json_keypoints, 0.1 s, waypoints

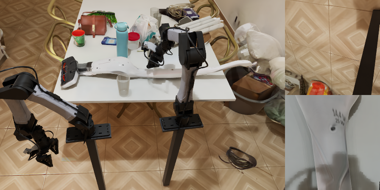R 358 -126 124, 25 47 -84, 95 -29 12, 87. L -22 430 -158, -38 -28 -88, 93 -12 -36, 94. Camera -647 102 907, 68 -13 -72, -16 -99 3
{"right": {"points": [328.0, -182.4, 225.1, 307.4, -110.1, 117.3, 409.2, -141.2, 130.3]}, "left": {"points": [23.4, 463.0, -52.1, 30.8, 422.9, -178.6, -74.7, 437.1, -137.8]}}

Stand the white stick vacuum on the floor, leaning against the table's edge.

{"right": {"points": [328.9, -171.4, 207.1, 302.6, -97.4, 102.4, 404.6, -117.4, 114.9]}, "left": {"points": [-5.7, 464.6, -83.6, -6.9, 427.2, -211.0, -108.6, 428.7, -159.6]}}
